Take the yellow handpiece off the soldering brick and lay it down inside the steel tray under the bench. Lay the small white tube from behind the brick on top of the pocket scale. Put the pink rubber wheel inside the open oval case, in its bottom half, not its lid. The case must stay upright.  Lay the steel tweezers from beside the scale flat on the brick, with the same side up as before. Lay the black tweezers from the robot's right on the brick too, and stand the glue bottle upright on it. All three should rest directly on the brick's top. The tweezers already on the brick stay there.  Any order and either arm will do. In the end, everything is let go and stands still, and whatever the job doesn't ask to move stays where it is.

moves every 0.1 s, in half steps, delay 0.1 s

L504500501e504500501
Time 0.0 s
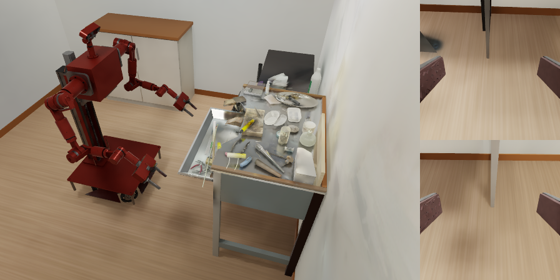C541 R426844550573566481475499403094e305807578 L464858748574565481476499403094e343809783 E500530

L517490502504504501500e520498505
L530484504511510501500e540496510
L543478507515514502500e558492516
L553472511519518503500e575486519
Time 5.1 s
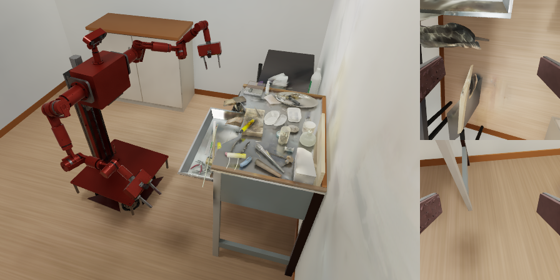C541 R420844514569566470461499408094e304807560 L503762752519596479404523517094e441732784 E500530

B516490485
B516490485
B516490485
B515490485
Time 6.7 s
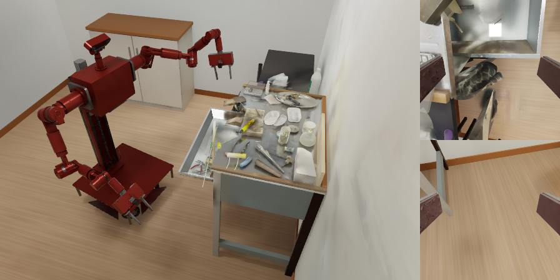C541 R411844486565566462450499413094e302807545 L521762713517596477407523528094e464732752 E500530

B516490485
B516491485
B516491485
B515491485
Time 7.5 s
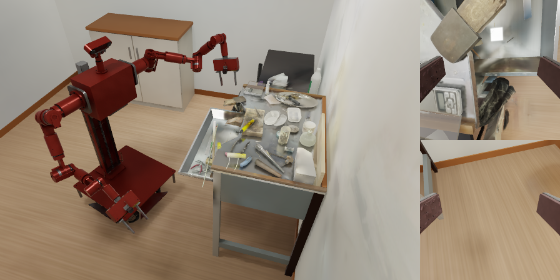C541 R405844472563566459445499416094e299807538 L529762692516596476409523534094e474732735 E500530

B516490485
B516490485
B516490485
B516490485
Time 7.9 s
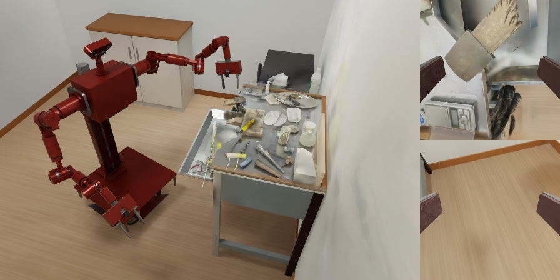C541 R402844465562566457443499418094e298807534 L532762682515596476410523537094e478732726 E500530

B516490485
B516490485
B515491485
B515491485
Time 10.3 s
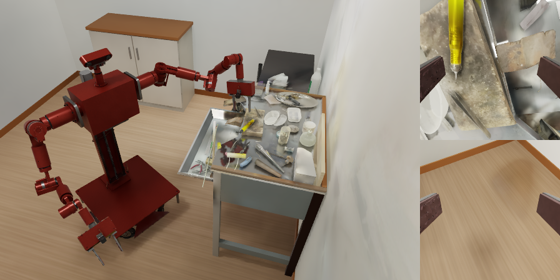C541 R380844428553566447429499429094e289807514 L545762618510596473418523552094e500732671 E500530

B515490485
B515491485
B516491486
B516491486
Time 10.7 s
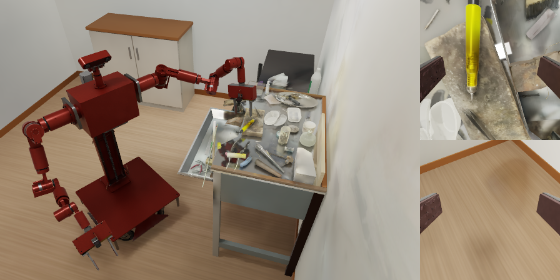C541 R375844422551566445427499431094e287807511 L546762607510596473419523554094e502732662 E500530

B512493490
B508496494
hold
hold
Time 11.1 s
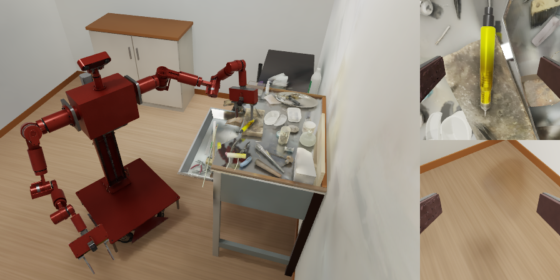C541 R373844418551566444426499432094e286807509 L547762601509596473420523556094e504732656 E500530

hold
hold
E735535
E735535
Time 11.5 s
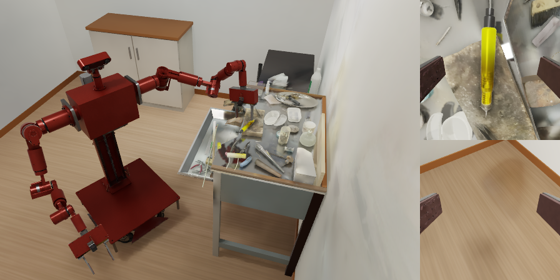C541 R373844418551566444426499432094e286807508 L547762601509596473420523556094e504732655 E511532

E690513
E621501
E549500
E509500
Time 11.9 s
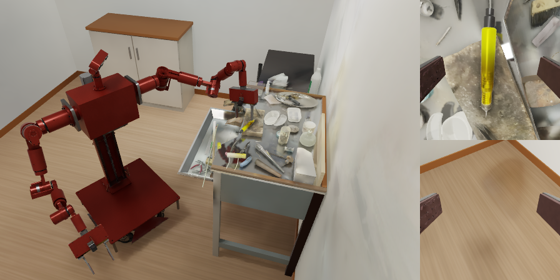C541 R373844418551566444426499432094e286807508 L547762601509596473420523556094e504732655 E546537

hold
hold
L502504500502500500460
L504506500502500500460
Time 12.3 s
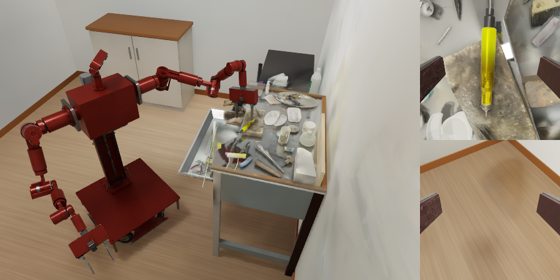C541 R373844418551566444426499432094e286807508 L547762601509596474420523556078e504732655 E547537

L504508500500500502460
L504508498500500502475
L504508498500500500487
L504508500502500500495
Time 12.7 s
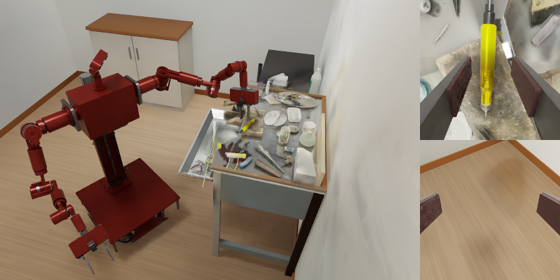C541 R373844418551566444426499432094e286807508 L548763601509596474420522556036e504732655 E547537

L506508500e500508484
L506508498e498510484
L504508498
L504508500
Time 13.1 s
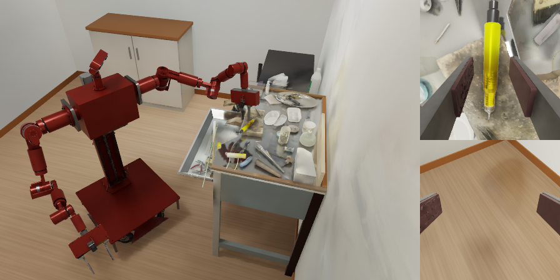C541 R373844418551566444426499433094e286807508 L549765601509596475420522556035e504733653 E547537

L502506500500500502500
L504506498
L504508498
L504508500502500500500
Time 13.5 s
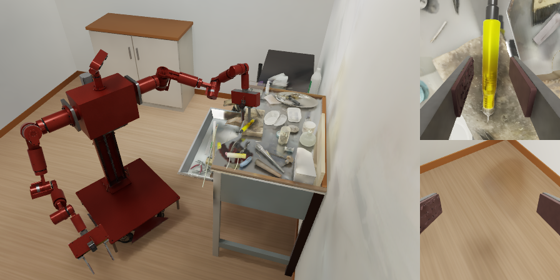C541 R373844418551566444426499433094e286807508 L550766600508596475420521556035e504734652 E547537

L506508500e500504486
L504508498e498504486
L504508496500500502500
L504508498
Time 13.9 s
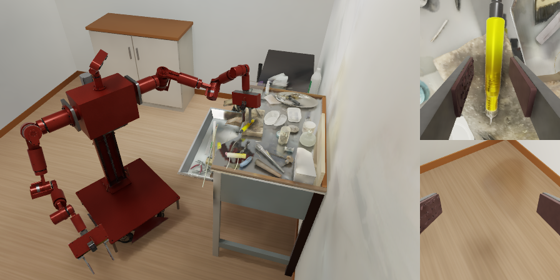C541 R373844418551566444426499433094e286807508 L551768600507597476420520556035e504735651 E547537

L504508498
L506508500502500502500
L506508500
L504506498
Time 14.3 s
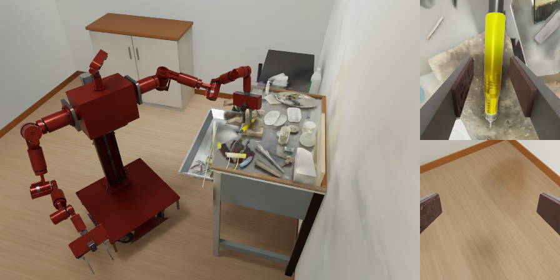C541 R372844418551566444426499433094e286807508 L552770600506597476420519556035e504734650 E547537

L500508500
L500508500
L500510500
L500510500e498514492
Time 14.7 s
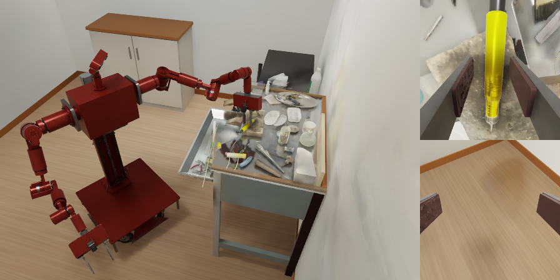C541 R373844418551566444426499433094e286807508 L552772600506597477420518557035e504735650 E547537

L500510500e498514492
L500510500
L500510500
L500508500
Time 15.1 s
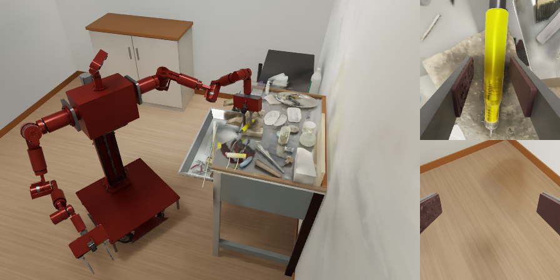C541 R372844418550566444426499433094e286807508 L552774600506597477420518557035e503737649 E547537

L500510500
L500510500
L500508502
L500508502
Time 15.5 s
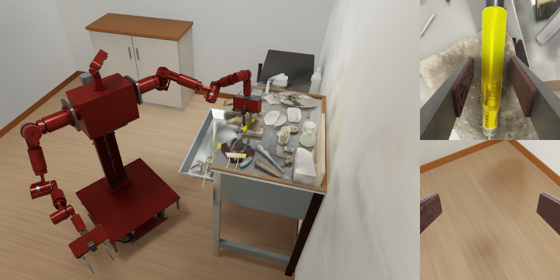C541 R372844418550566444426499433094e286807508 L551775599506597477420518557035e503739649 E547537

L500508500
L500508500
L500508500
L500500500
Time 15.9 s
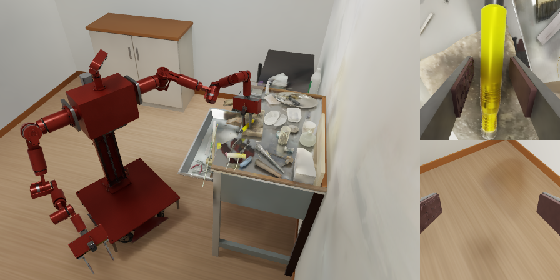C541 R372844418550566444426499433094e286807508 L552776600506597476420519556035e503740650 E547537

L500500500
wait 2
L500500500
L500498500
L500498500500500500471
L500500500500500500471
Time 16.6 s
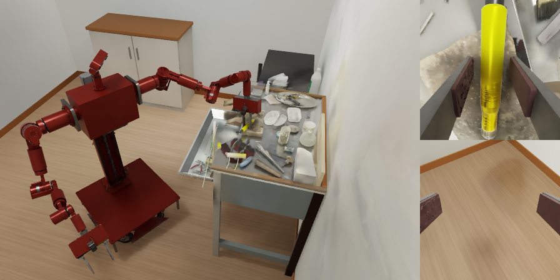C541 R372844418550566444426499433094e286807508 L552776600506597476420519556021e503740650 E547537

L500500502500500500486
L500500500500500500486
L500500500500500500486
L500488500
L500474500
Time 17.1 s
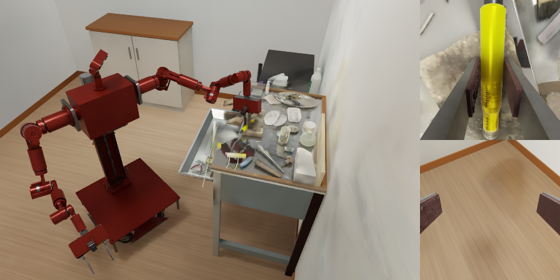C541 R372844418550566444426499433094e286807508 L552775600506597476420519557021e503738650 E547537

L482446506
L462420511
L476448504
L496488500
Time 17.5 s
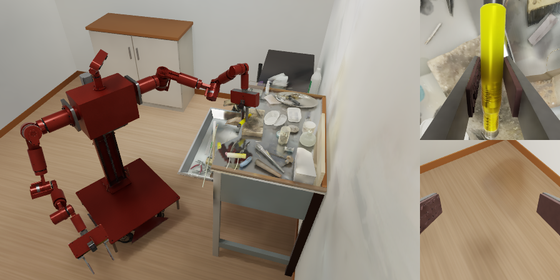C541 R372844418550566444426499433094e286807508 L547763601506597476420519557021e504734649 E547537

hold
hold
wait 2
L496504506500498502490e500504506
L484512520496492510490e500516520
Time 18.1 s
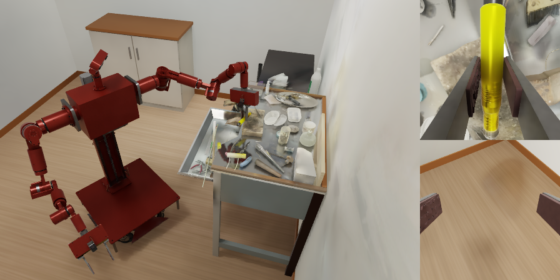C541 R372844418550566444426499433094e286807508 L547764601505597477419518556021e504735651 E547537

L471522540492484518490e499528540
L457526563492478524490e495536560
L447522581494474526490e491538576
L440514595496472526490e485534586
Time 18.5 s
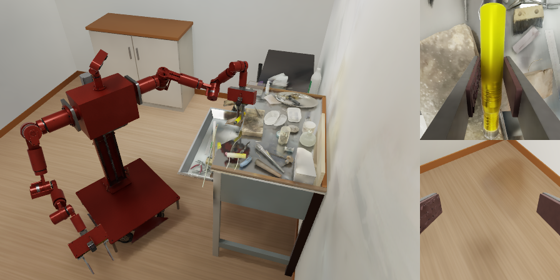C541 R372844418550566444426499433094e286807509 L538768613494595471409507542021e502740661 E547537

L432504607500470524490e480528594
L426494615504470520490e474518598
L422490615512474516490e472506593
L420480613518478510490e470490587
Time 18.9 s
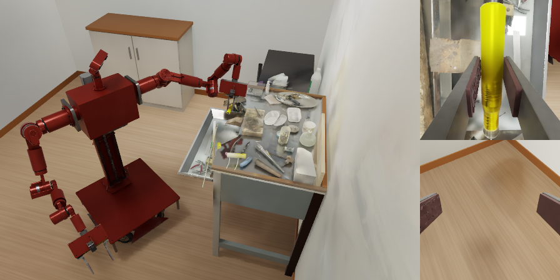C541 R372844418550566444426499433094e286807509 L522767636485595471402491520021e498744680 E547537

L424476605524482504490e471480577
L430478593528486500490e475472562
L439476579528490498490e479470548
L451482565526492498490e483472536
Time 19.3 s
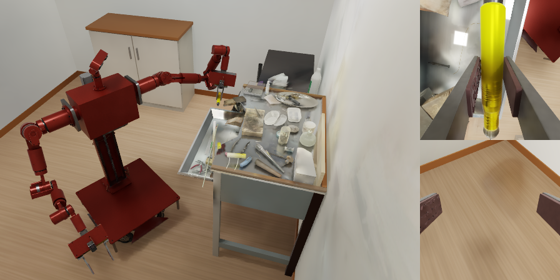C541 R372844418550566444426499433094e286807509 L507762657487598488401488507021e493740694 E547537

L465486547520496496490e488478524
L480492528512498496490e492486514
L492498510e498496504
hold
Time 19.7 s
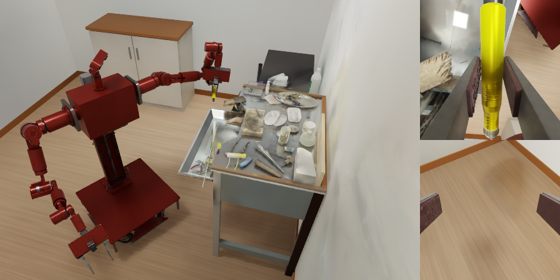C541 R372844418550566444426499433094e286807508 L502760663490599497401490503021e490736698 E547537

hold
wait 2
L502508496e500504498
L510526484498502502490e500520494
L518552470494502504490e500542488
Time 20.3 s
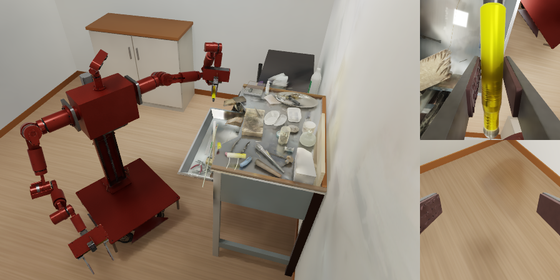C541 R372844418550566444426499433094e286807508 L503762662490599497401490504021e490739698 E547537

L521578460490502504490e496564484
L523602452490502504490e490580482
L521618452490502504490e482590480
L517630452490504502490e470598480
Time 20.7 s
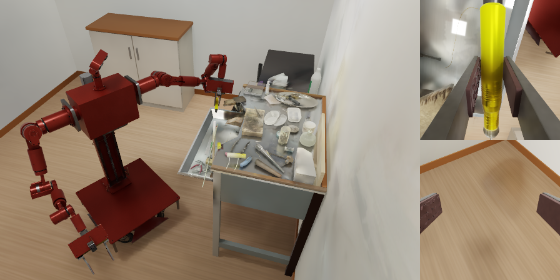C541 R372844418550566444426499433094e286807508 L508782653487599490401487507021e487754694 E547537

L511638458492502500490e460600483
L503640466494502498490e448598485
L496636476496504498490e442592487
L490626484498504496490e438580489
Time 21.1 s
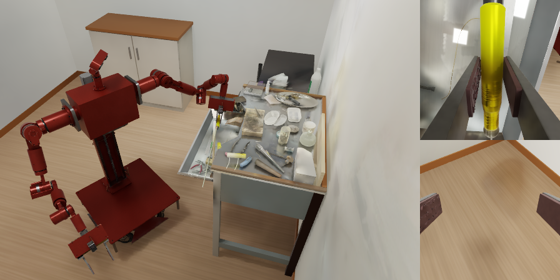C541 R372844418550566444426499433094e286807508 L509812645488598485401489510021e478774691 E547537

L486608492500504494490e438568493
L484592498500504496490e444554495
L486566500500504498490e456538497
L492538502e474522498
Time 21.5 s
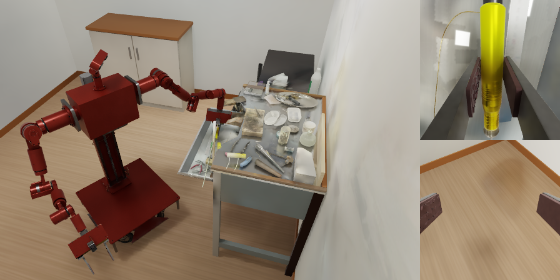C541 R372844418550566444426499433094e286807508 L506832644490598485401492514021e468785690 E547537

L496514500e490508500
hold
hold
hold
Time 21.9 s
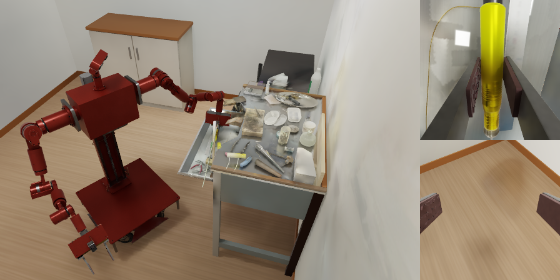C541 R372844418550566444426499433094e286807508 L506833644490598485401492514021e465788690 E547537

hold
L500512500
L500522500
L500524500
L500520498
L500516498
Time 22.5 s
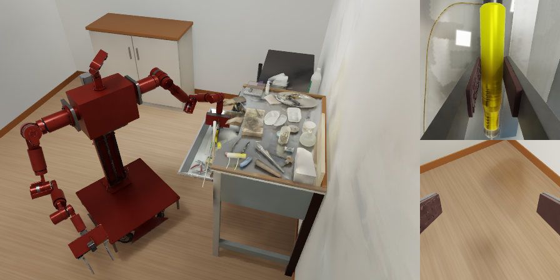C541 R372844418550566444426499433094e286807508 L506837644491599485401493514021e464788690 E547537

L500514500
L500512500e492512488
L500506500502500498514e494510488
L500502498500500498513
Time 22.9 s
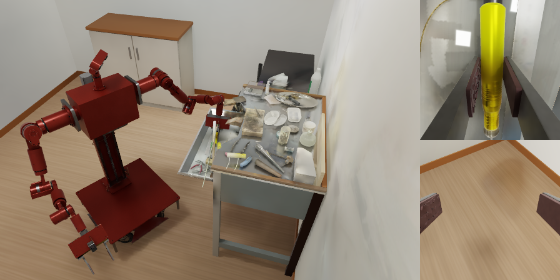C541 R372844418550566444426499433094e286807508 L506840644491599485401493514027e462790689 E547537

L500500500500500500506
hold
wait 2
L500470500
L500440500
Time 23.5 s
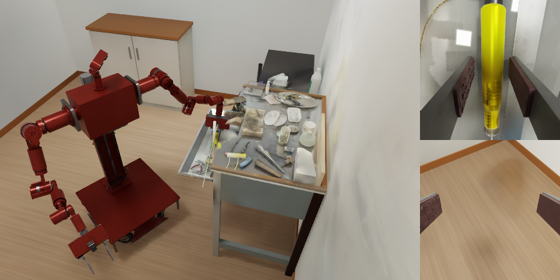C541 R372844418550566444426499433094e286807508 L506838644491599486401493514034e463790688 E547537

L502462498
L502492500
hold
hold
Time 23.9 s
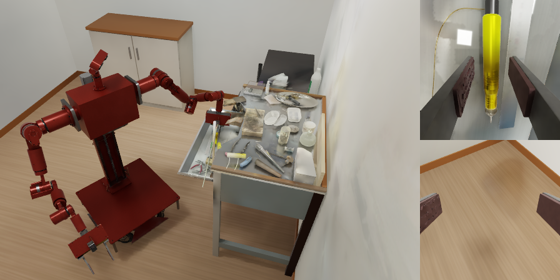C541 R372844418550566444426499433094e286807508 L507832644492599486401494514034e466788688 E547537

L500496500498498500500e502498502
L502484496496494502500e506492506
L504470492492492504500e514484508
L506454488490488504500e518478514
L506440484486484504500e524470518
